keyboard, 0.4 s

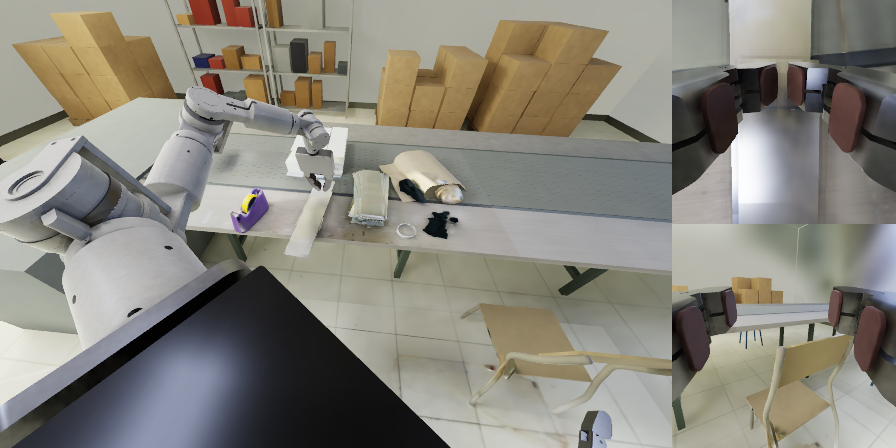R 610 616 2, 65 -13 75, 75 -1 -66, 101. L -57 730 960, 9 93 36, 97 0 -24, 22. Base. Head 42 46. Camera 782, 1 72 69, 100 -2 0

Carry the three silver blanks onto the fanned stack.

L> r17 w3 i13 l3 z6 B 0 0 0.2
